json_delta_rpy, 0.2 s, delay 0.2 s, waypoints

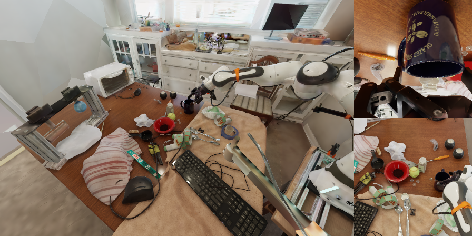R 842 140 99, 36 63 -69, -87 49 -1, 88. Camera 255 718 677, 58 -45 -68, -62 -79 0

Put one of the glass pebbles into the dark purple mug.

{"arm": {"position": {"x": -28.1, "y": -3.4, "z": 50.0}, "rotation": {"roll": -9.0, "pitch": 9.7, "yaw": -12.0}, "grip": 0.55}}
